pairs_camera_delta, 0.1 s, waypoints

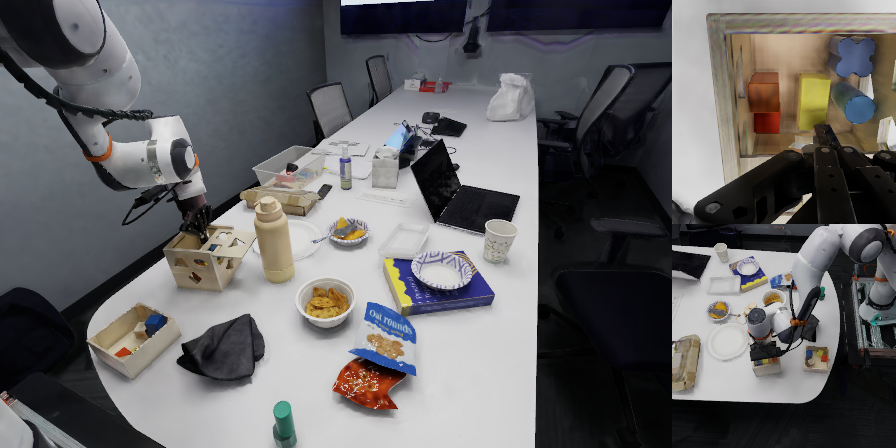R -374 45 932, 6 84 54, 20 -54 82, 0. Camera 649, -4 -85 -53

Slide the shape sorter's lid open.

position x=+2 y=-1 z=-1 rotation rx=-1.8 ry=-1.3 rz=+0.2
